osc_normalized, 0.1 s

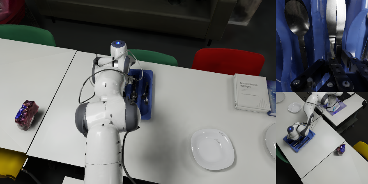R 734 164 22, -2 -1 -100, -14 99 0, 20. Camera 12 -95 1110, 53 12 -84, 22 -98 0

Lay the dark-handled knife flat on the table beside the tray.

[-0.002, 0.000, -0.001, 0.000, 0.000, 0.000, 0.57]
